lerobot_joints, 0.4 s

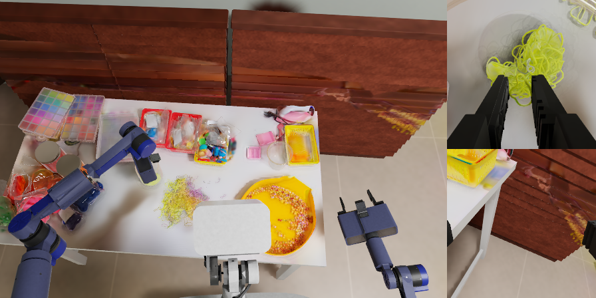R joints -84 67 106 -133 20 28 -11, 434 -425 99, 92 1 -38, 14 -94 31, 82. L joints -20 78 -18 -64 -62 90 20, 575 262 64, 0 1 -100, -93 -38 0, 14. Camera 79 13 1216, 44 -1 -90, -4 -100 0
{"right_j1.pos": -83.6, "right_j2.pos": 66.9, "right_j3.pos": 105.9, "right_j4.pos": -132.8, "right_j5.pos": 19.8, "right_j6.pos": 28.1, "right_j7.pos": -11.0, "right_grip.pos": 100, "left_j1.pos": -20.4, "left_j2.pos": 78.1, "left_j3.pos": -17.8, "left_j4.pos": -64.1, "left_j5.pos": -62.3, "left_j6.pos": 90.2, "left_j7.pos": 19.7, "left_grip.pos": 17}

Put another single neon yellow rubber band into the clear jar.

{"right_j1.pos": -83.6, "right_j2.pos": 66.9, "right_j3.pos": 105.9, "right_j4.pos": -132.8, "right_j5.pos": 19.8, "right_j6.pos": 28.1, "right_j7.pos": -11.0, "right_grip.pos": 100, "left_j1.pos": -19.9, "left_j2.pos": 78.3, "left_j3.pos": -17.5, "left_j4.pos": -63.6, "left_j5.pos": -62.1, "left_j6.pos": 89.3, "left_j7.pos": 19.9, "left_grip.pos": 0}
